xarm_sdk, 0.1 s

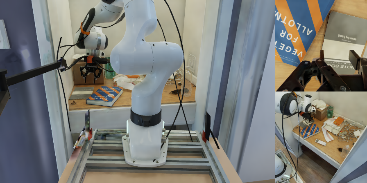R 547 355 87, -7 17 -98, -31 93 18, 52. Camera -694 19 506, 93 2 -36, 2 -100 0
arm.set_servo_cartesian([547.2, 355.1, 87.4, 169.5, -0.9, -161.4])
arm.set_gripper_position(509)

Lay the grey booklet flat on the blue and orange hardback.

arm.set_servo_cartesian([571.7, 375.3, 52.2, 170.0, 0.0, -161.6])
arm.set_gripper_position(510)
